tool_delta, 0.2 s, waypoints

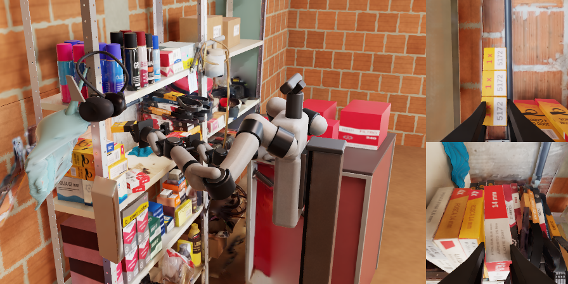R -142 734 2031, -69 2 72, -2 -100 1, 23. L -309 567 1704, -69 1 72, 1 100 -1, 19. Base. Camera 825, 0 34 94, 100 0 0

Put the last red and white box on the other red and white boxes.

R533511489498510498488 L500500500500500500488 B500500500
